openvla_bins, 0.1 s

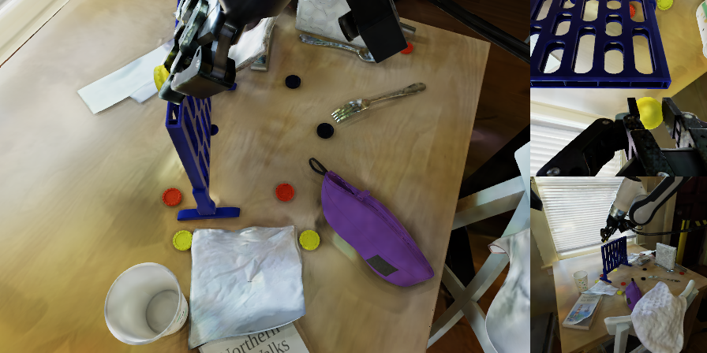R -85 -93 323, -57 40 72, 7 89 -44, 29. Camera 531, 0 -45 -89

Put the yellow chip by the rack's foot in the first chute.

128 129 129 128 128 128 1
